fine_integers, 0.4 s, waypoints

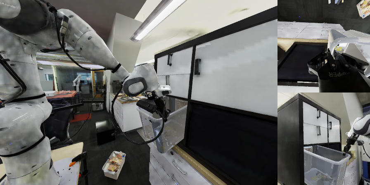R 599 -127 288, 45 -2 -89, 1 100 -2, 16. Camera 228 -465 523, 49 86 -15, 87 -49 1
59869,-12695,28790,80,26787,-313,1622

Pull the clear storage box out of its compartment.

59610,-12469,27910,63,26803,-114,14
